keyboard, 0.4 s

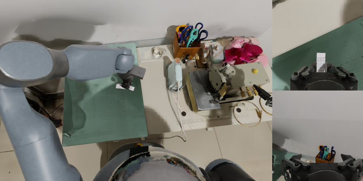R 443 510 234, -47 26 84, 88 2 48, 103. L -39 843 332, 4 100 1, -33 2 -94, 23. Camera 893, 0 94 35, 100 0 0

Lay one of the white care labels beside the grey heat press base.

L> d89 s65 i3 e34 l3 x1
